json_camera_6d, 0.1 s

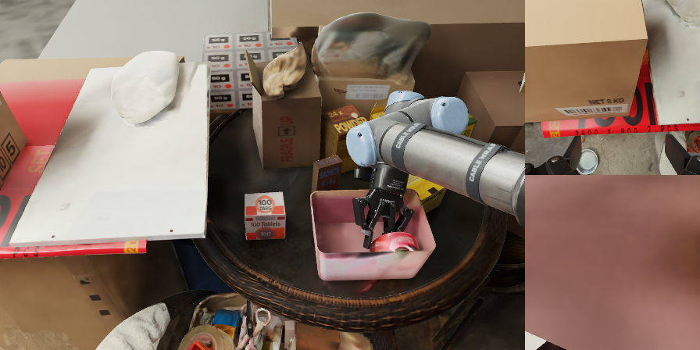R 240 147 926, -20 98 1, 95 20 25, 37. L -525 4 559, -1 25 97, 100 0 1, 88. Camera 848, -2 -69 -73
{"right": {"position": [0.240, 0.147, 0.926], "rotation": [-0.247, -0.058, 0.967, 0.947, 0.196, 0.253], "gripper": 0.037}, "left": {"position": [-0.525, 0.004, 0.559], "rotation": [0.000, -0.969, 0.246, 1.000, 0.003, 0.011], "gripper": 0.088}}

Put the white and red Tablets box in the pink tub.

{"right": {"position": [0.248, 0.113, 0.927], "rotation": [-0.246, -0.060, 0.967, 0.947, 0.198, 0.253], "gripper": 0.036}, "left": {"position": [-0.525, 0.004, 0.559], "rotation": [0.000, -0.969, 0.246, 1.000, 0.003, 0.011], "gripper": 0.088}}
